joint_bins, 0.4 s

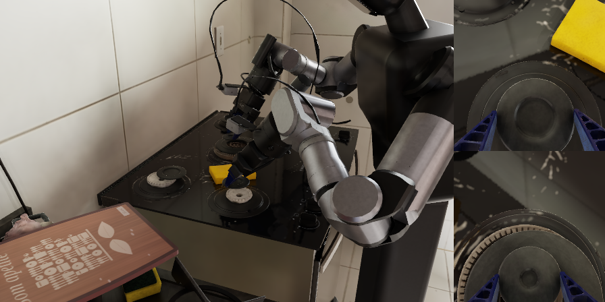R joints -18 -57 -2 -128 -58 86 -74, 404 -272 56, 54 21 -82, 37 -93 0, 52. L joints -43 38 -37 -131 36 86 57, 384 14 47, 50 -42 -76, -64 -77 0, 69. Camera 372 920 521, 4 -91 -40, -100 -4 -1

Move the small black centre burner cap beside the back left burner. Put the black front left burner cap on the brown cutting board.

122 124 124 126 121 135 132 99 122 127 134 126 135 136 127 142
